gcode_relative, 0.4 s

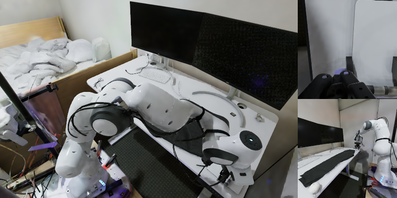R 429 -514 15, 12 -1 -99, 99 0 12, 51. Camera -37 -471 773, 53 53 -66, 70 -71 0

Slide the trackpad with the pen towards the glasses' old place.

G91 G1 X-2.9 Y0.7 Z24.1 A0.0 B0.0 C0.0 S51.3
